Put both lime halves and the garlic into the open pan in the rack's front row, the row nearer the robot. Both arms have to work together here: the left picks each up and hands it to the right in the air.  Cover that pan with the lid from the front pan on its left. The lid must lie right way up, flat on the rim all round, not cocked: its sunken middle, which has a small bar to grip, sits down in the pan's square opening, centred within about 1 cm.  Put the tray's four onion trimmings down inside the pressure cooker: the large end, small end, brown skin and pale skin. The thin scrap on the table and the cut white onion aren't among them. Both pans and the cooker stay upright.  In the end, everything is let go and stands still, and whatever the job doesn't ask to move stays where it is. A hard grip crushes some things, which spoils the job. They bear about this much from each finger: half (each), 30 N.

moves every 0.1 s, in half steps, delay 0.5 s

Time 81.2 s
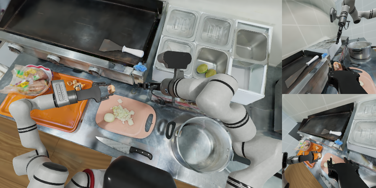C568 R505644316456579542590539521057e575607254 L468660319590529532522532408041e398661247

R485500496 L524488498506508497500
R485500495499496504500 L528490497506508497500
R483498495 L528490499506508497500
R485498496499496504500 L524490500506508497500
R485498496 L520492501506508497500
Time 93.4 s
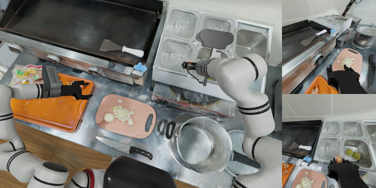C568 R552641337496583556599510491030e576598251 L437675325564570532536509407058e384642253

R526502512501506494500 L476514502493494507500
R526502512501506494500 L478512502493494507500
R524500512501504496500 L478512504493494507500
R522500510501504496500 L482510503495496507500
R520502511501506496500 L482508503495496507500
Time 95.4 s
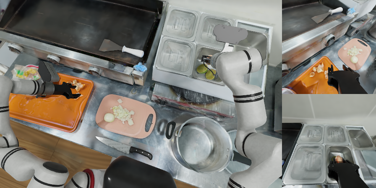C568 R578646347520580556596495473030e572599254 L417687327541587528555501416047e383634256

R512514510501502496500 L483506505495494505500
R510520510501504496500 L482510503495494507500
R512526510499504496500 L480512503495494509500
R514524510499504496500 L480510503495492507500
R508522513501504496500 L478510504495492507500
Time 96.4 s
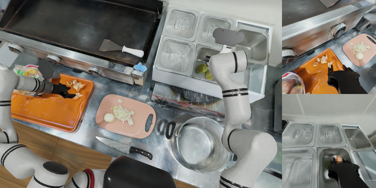C568 R587655352530578554593489464030e566602256 L408692328528593523564499423047e383632260

R505518503 L491516506495494507500
R505518503 L490516504495494507500
R503514506 L492514503497496505500
R503512504 L492514503496496503500
R497510505 L492514503496496503500
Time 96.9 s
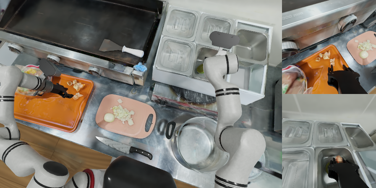C568 R589661355534577554591487462030e562605258 L402696329520596518570499428047e385630264

R497508505 L496508503496496503500
R502508502 L500508502
R502506502 L502510502
R500506502 L502512502
R500506502 L500510502498500502500
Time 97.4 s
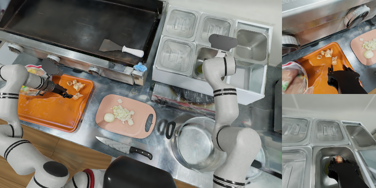C568 R590665355534577554591486462030e561607258 L399700330515598515573500432047e387631266

R501506504e486500502 L500510502
R499504504 L502510502
R495502505 L502510500500498500500
R496504503 L500510500
R498504502 L500510500498498502500
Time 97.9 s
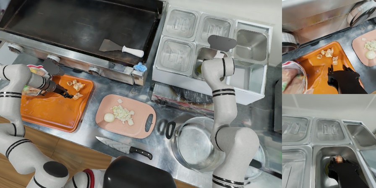C568 R590666356534577554591486462030e560608259 L399702330514598514574499433047e388631267

R498506502 L500512500
R498506502 L502510502
R500506502 L500510502
R500504502 L500506502
hold
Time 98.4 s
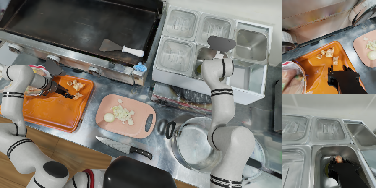C568 R590668356534577554591486462030e558608259 L399705331512598514575500434047e388633268

R496498503
R496498503
R496498503
R496498503
hold
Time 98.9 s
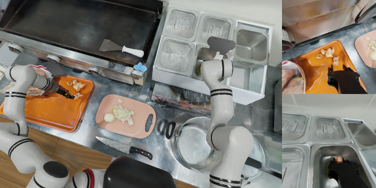C568 R591669356534577554591486461030e558609259 L399707331512598514575500434047e389633268

hold
hold
R500500500500500500515 L502510502
R500500500500500500515 L505522503
R500500500500500500511 L507530503
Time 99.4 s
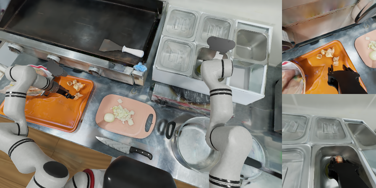C568 R590669356534577554591486462030e557609259 L399707331512598514575500434047e389634268

L507522503
L504522501
L505526503
L504526501
R498490498 L505524503
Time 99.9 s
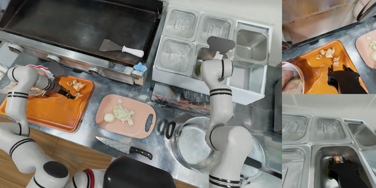C568 R590669356534577554591486462043e557609259 L400710331512598514575500434047e390635268

R497480494 L503526506
R497478496 L503522504
R501474494 L502514502
R505474491 L502510502
R508470490e517486495 L502510502
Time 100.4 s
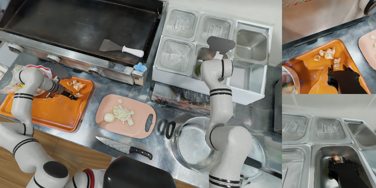C568 R590669356534577554591486462043e557608259 L401716332512598514575500434047e391638268

R507474491 L502508502
R501472492 L500504500498500500494
R501470492 L500502500498500500494
R501468492 L500500500500500500487
R499472494 L500500500500500500487
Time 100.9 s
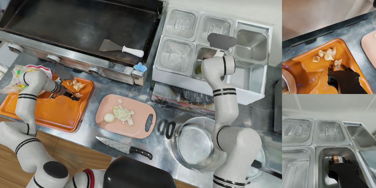C568 R588663355533577554592487462043e561606258 L401720333512598514575500434047e393640269

R497474494 L500500498500500500487
R493472495 L500500500500500500487
R491470495502498502500 L500500500500500500487
R493474495e515492495 L500500500500500500487
R495478493 L500500500500500500487
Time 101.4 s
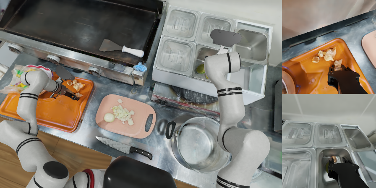C568 R588656353534577554591486462043e563603257 L402721333512598513575500434035e393640270

R489478494502500500500 L500500500500500500494
R481476497 L500500500500500500494
R489480496 L500500500500500500494
R483482497502500500500 L500502500500500500504
R477484498504498501500e510498496
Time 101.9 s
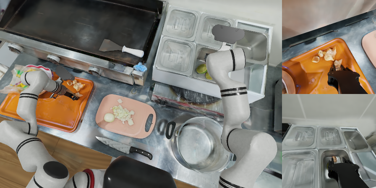C568 R585650352533577555592488463043e564600256 L402721333511598513575500434029e393640270

R479486497
R489488496
R480488499502498500500 L500496500
R473490499 L500490500
R475492498502498502500 L500486500
